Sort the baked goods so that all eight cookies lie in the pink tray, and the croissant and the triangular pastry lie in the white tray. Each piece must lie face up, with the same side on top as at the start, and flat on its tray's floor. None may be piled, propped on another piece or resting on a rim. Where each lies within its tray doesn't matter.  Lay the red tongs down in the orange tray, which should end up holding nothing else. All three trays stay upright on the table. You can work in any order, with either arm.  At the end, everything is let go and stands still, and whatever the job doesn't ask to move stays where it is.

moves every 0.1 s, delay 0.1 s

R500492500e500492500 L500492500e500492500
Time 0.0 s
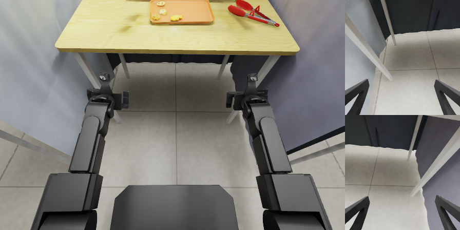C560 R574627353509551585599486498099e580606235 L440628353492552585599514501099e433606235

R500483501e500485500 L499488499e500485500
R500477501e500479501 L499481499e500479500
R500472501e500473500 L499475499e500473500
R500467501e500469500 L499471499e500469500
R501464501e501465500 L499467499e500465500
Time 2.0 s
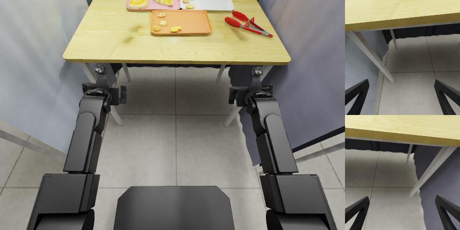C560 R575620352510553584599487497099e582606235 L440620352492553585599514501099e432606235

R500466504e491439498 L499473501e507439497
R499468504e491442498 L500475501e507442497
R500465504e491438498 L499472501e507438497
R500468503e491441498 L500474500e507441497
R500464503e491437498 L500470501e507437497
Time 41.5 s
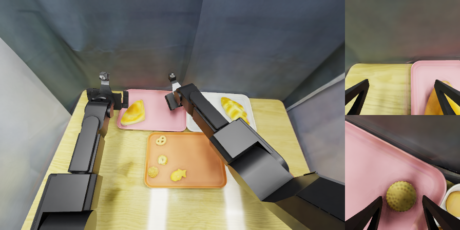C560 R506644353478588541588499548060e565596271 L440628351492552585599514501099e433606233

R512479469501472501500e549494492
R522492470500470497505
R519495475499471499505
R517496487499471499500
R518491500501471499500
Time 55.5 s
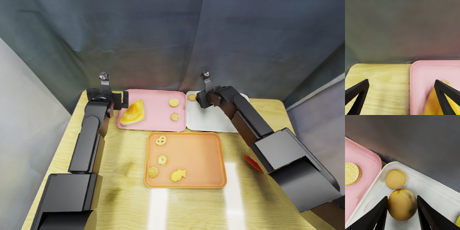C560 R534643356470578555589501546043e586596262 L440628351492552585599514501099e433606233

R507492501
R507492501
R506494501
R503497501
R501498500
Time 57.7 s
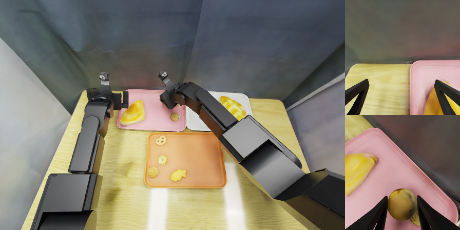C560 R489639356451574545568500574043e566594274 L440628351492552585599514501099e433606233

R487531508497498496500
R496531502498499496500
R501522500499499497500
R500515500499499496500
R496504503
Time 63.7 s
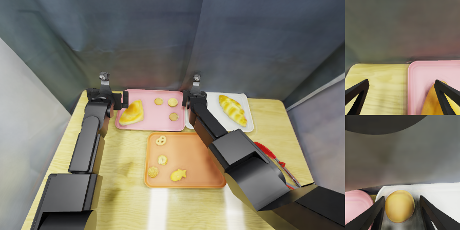C560 R527650366504564576600501494050e559600265 L440628351492552585599514501099e433606233

R504510493498500498492
R504510493498500498492
R504510493498500498492
R504510493498500499495
R504510493497500499495
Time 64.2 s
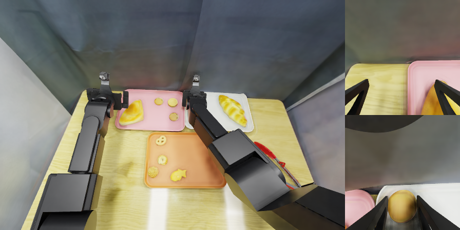C560 R526650366504564577600500494042e560600265 L440628351492552585599514501099e433606233

R504502495497500499506
R504493497
R503481492
R502470489
R498468490504499500492
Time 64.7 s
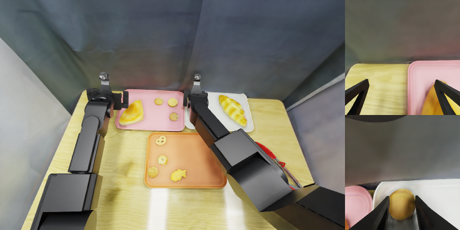C560 R529649361506570571600498493038e562600264 L440628351492552585599514501099e433606233

R493467497506499501495
R493475501505499501492e506499500
R496484502504499501492e506498502
R498489503503499501492
R497487505503500501492
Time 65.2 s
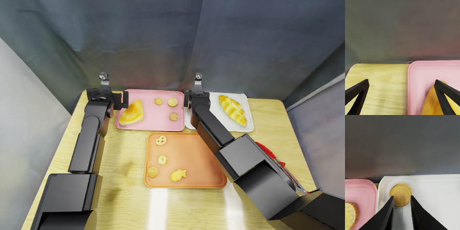C560 R528644360506568573600497494022e565601261 L440628351492552585599514501099e433606233

R496487504503499501492
R495487504504499501492
R497489503503500501494
R498494502501500501495
R499496502501500500495
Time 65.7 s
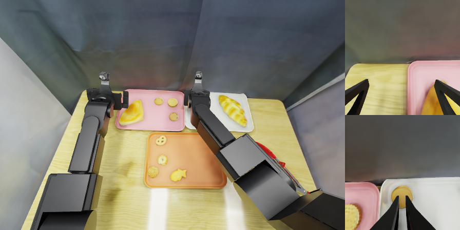C560 R528641360506566575600498494008e565601261 L440628351492552585599514501099e433606233

R500498501501500500495
hold
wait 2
R499498500500500500506
R500501502500500501540
R501504505500500501540
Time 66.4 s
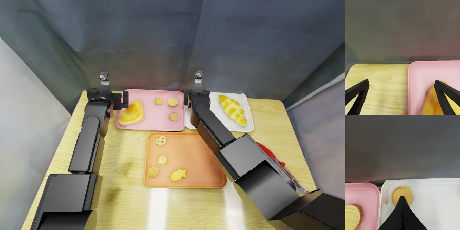C560 R527641361505565575600499494011e565601261 L440628351492552585599514501099e433606233

R504511506500500501540
R507515509500501500529
R508518506498502499517
R506519504498501500507
R501518503
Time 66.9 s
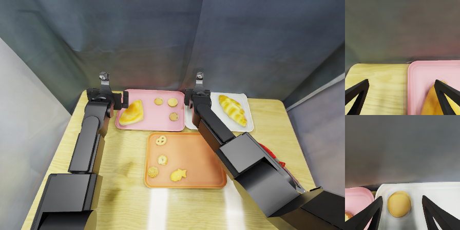C560 R529645363504563577600500495059e564601262 L440628351492552585599514501099e433606233

R500517504498502501500
R499513504
R499510503499501501500
R501510499
R505512496497501499500e504497504
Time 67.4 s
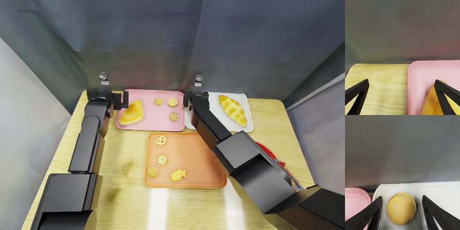C560 R528649365504563578600501494059e563600264 L440628351492552585599514501099e433606233

R504511493497501499500e506498502
R503509494498499498500
R507508492
R508506491
R508505489
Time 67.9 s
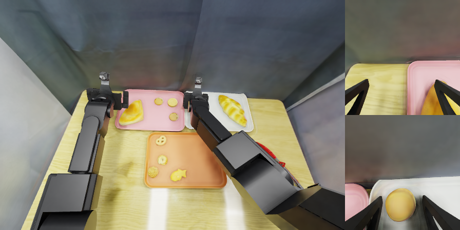C560 R529651363504564577600501494059e564600263 L440628351492552585599514501099e433606233

R506505487
R504505489
R503505492
R502502496
R502499499
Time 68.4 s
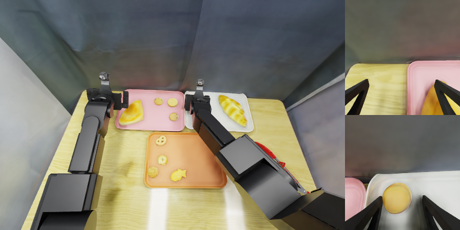C560 R530651361504564576600502494059e566601261 L440628351492552585599514501099e433606233

R502499499
R502499500
R503500500
R503500500
R503501500
R503501500
R503501499
R502501499
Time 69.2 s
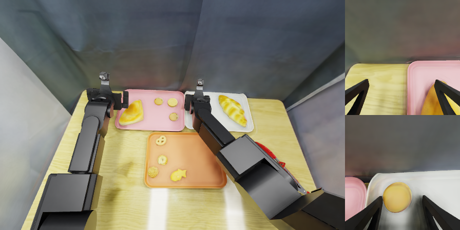C560 R530651360504565576600501494059e566601261 L440628351492552585599514501099e433606233

hold
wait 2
R498498502
R495496504
R494497506
R495496510
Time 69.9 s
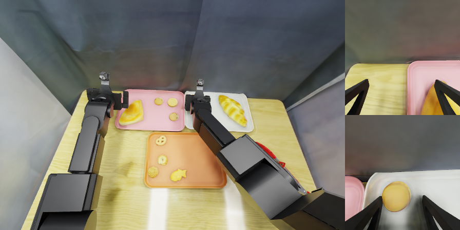C560 R530651361505565576600500494059e566601262 L440628351492552585599514501099e433606233

R497500509
R496503506
R495504502
R496502501
R496500502
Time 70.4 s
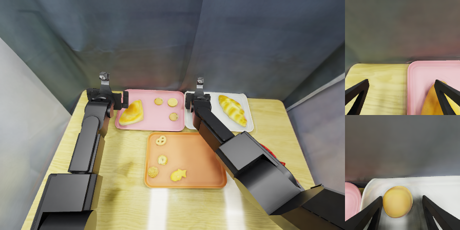C560 R531651363506564576600499494059e565600264 L440628351492552585599514501099e433606233

R496500502
R496500502
R496500502
R497500501
hold
hold
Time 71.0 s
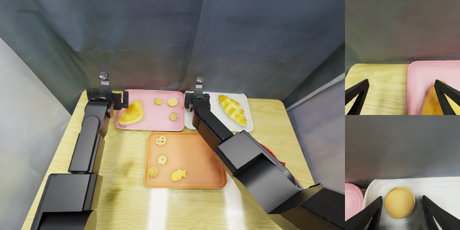C560 R530651363505565576600500494059e565600264 L440628351492552585599514501099e433606233

hold
R500499502
R500498503
R500499503
R500499503
hold
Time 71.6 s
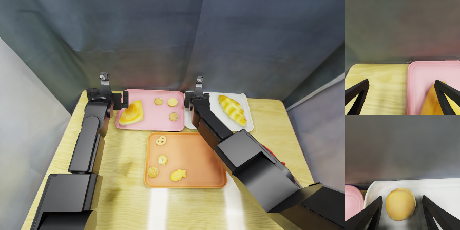C560 R530651364505565576600500494059e564599265 L440628351492552585599514501099e433606233

hold
hold
hold
R501501500
R501503499
R501503499500500500495
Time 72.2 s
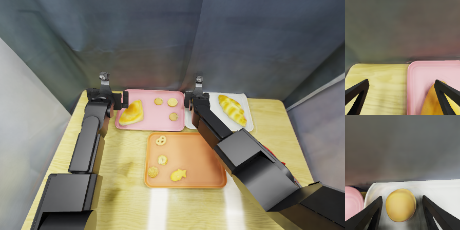C560 R530651365505565576600500494059e564599265 L440628351492552585599514501099e433606233

R500503498499500499495
R500502498499500499492
R499502498499499500492
R499502498500499500492
R500502498500500499492
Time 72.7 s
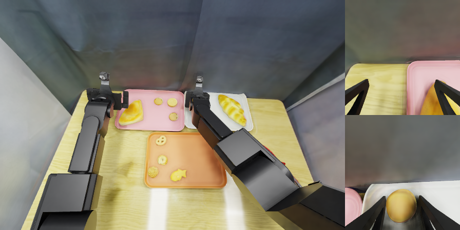C560 R530651365505564576600500494046e564599266 L440628351492552585599514501099e433606233

R500502497499500499492
R499502498499499500492
R499502498499499500495
R501500499500500500495
R501503496500500500506
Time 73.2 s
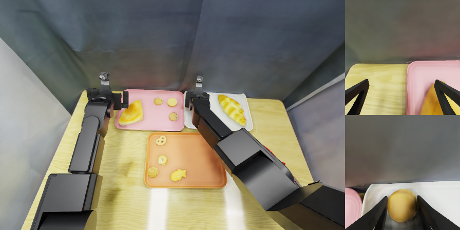C560 R530651365505564576600500493043e564599265 L440628351492552585599514501099e433606233

R502505492
R503507488
R504507485
R503506482
R505506482
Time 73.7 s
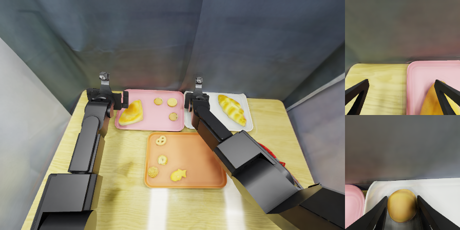C560 R529651363504564577600502494043e565600263 L440628351492552585599514501099e433606233

R504498484
R504491485
R503480490
R501469495
R499465501504499500500
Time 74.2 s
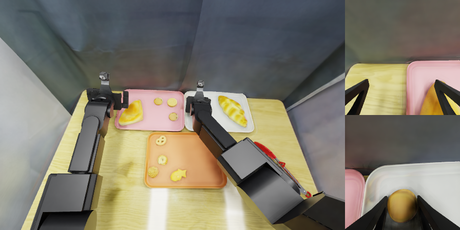C560 R530648357505568573600500493043e567602259 L440628351492552585599514501099e433606233

R497469502505499500500
R499482501503499500500
R501490500
R503493500
R502494500
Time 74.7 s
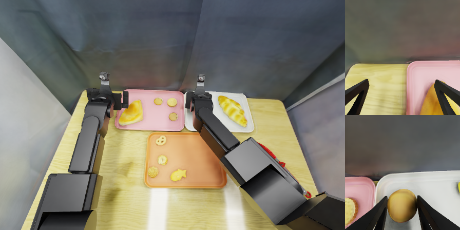C560 R529642357505566575600500494043e568602259 L440628351492552585599514501099e433606233

R501494500
R501494500
R501495500
R501498499
hold
